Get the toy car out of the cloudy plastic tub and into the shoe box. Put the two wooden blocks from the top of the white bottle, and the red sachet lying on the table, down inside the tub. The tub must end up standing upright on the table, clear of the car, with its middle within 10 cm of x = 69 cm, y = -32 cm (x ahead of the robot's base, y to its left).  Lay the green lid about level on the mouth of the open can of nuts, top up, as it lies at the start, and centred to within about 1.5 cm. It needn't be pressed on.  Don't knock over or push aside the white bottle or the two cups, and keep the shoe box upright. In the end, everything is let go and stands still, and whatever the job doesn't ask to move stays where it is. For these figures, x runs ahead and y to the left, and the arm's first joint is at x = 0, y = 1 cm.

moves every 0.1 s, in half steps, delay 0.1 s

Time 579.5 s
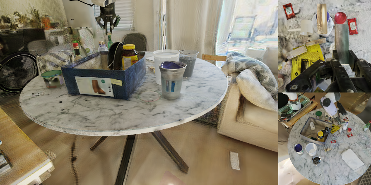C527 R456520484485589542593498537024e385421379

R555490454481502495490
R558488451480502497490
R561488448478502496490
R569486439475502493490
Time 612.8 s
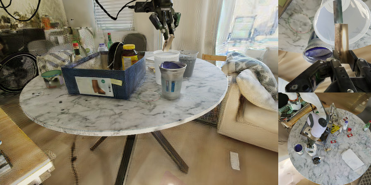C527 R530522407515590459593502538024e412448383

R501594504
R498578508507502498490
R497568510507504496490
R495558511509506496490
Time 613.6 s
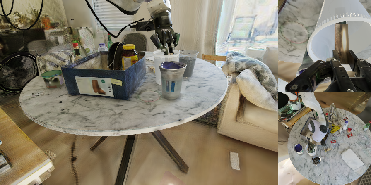C527 R531540406515589457592503540024e414454385

R495534511509506496490
R496534509509506496490
R496530509509506496490
R496528509511506497490
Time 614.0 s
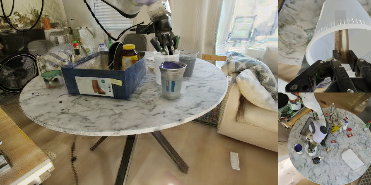C527 R531543406516589457592503540024e414455385

R495528511511506497490
R493524511511506499490
R493520511509506498490
R495516511509506496490
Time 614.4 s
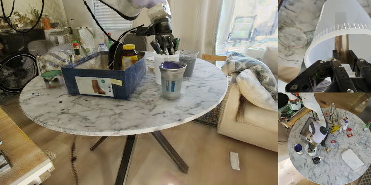C527 R531545406515589457592503540024e414456385

R495512511509506496490
R495512511509506496490
R495512511509506496490
R494510507507504498490
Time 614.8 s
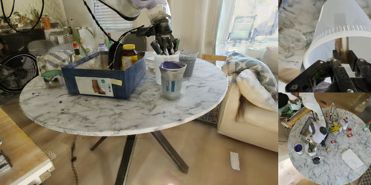C527 R531546407516589458592502539024e415456385

R493506504
R493500502
R494494500
R494492500
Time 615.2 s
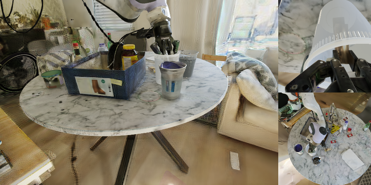C527 R531548408516590460593500538024e414456385

R496492501
R496496499
hold
hold
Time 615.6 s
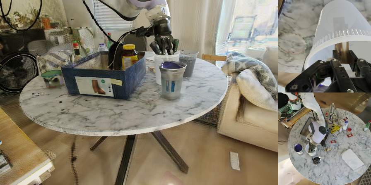C527 R530547408516591461593500537024e414455385

hold
hold
hold
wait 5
R502500499500500500514
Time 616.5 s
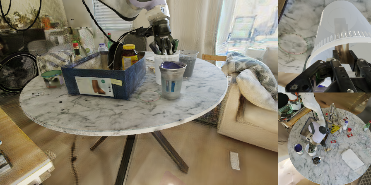C527 R530547408516591461593500537024e414455385

R502500499500500500506
R502500499500500500506
hold
hold
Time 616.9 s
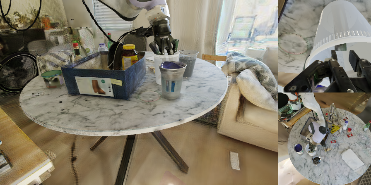C527 R530547408516591461593500537029e414455385

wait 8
R502486501
R502472501
R502436501
R499402504
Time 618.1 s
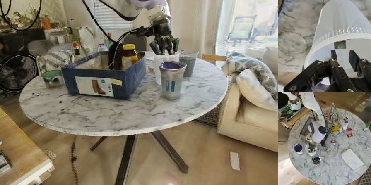C527 R531546407516590461593499537029e414454385

R478382527509502506500
R460376552516504510500
R444406572520506511500
R436440587522504512500
